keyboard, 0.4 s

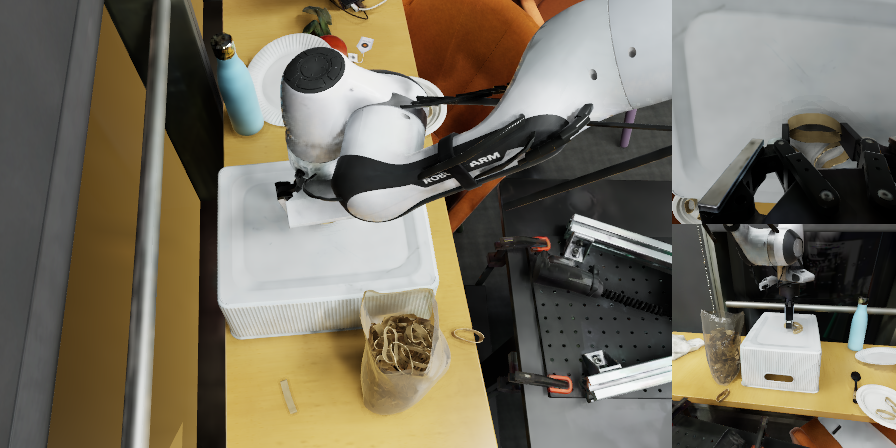R -29 807 422, -1 100 0, -98 -1 -19, 56. Camera 985, -1 90 44, 100 1 0

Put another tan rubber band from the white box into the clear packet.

> r3 w1 x41
